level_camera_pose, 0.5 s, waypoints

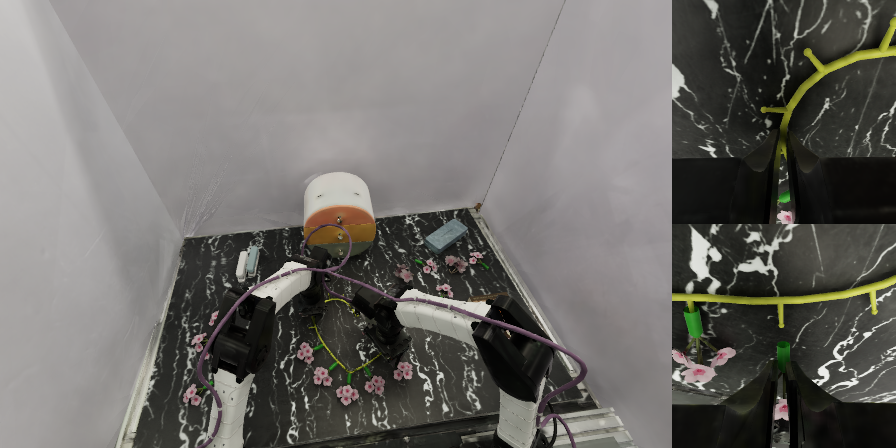R 127 853 331, 0 100 4, 81 -3 58, 9. L -88 877 459, -1 99 14, 99 0 11, 5. Camera 892, -2 72 70, 100 3 0
R532713333500600504581497558009 L478719365499599514599500511005

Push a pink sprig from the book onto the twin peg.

R531715334498600503580499560000 L478719365499599514599500511000
